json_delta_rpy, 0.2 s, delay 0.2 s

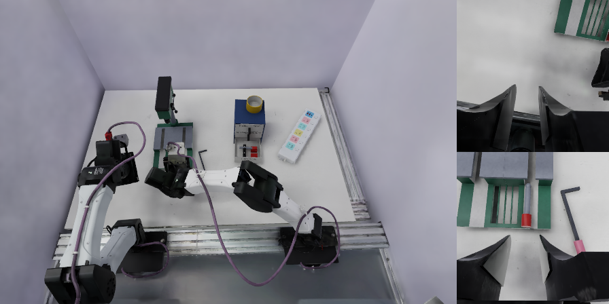R 272 165 70, 87 6 -49, 6 -100 -1, 40. L 198 325 152, 55 11 -83, 18 -98 -1, 33. Camera -184 -2 954, 51 -2 -86, -3 -100 1

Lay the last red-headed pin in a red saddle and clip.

{"right": {"position": {"x": 6.1, "y": 1.5, "z": -4.0}, "rotation": {"roll": 0.0, "pitch": 0.1, "yaw": -0.5}}, "left": {"grip": 0.39}}
